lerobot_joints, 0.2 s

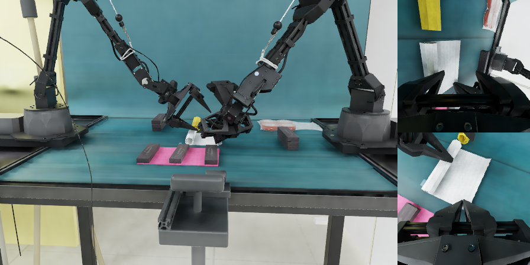R joints 20 27 25 -63 54 130, 4 -50 15, 65 32 -69, 45 -89 0, 0. L joints 11 15 41 1 -22 -90, 86 3 62, 15 -80 -58, 11 -57 81, 67. Camera -936 -62 265, 97 7 -23, 7 -100 0
{"right_j1.pos": 19.8, "right_j2.pos": 26.8, "right_j3.pos": 24.8, "right_j4.pos": -63.2, "right_j5.pos": 53.6, "right_j6.pos": 129.9, "right_grip.pos": 0, "left_j1.pos": 11.1, "left_j2.pos": 14.5, "left_j3.pos": 41.2, "left_j4.pos": 0.6, "left_j5.pos": -21.6, "left_j6.pos": -90.3, "left_grip.pos": 98}

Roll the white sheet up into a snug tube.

{"right_j1.pos": 19.5, "right_j2.pos": 27.6, "right_j3.pos": 24.8, "right_j4.pos": -62.3, "right_j5.pos": 53.1, "right_j6.pos": 129.7, "right_grip.pos": 0, "left_j1.pos": 11.1, "left_j2.pos": 16.5, "left_j3.pos": 40.9, "left_j4.pos": 0.6, "left_j5.pos": -23.7, "left_j6.pos": -89.7, "left_grip.pos": 99}
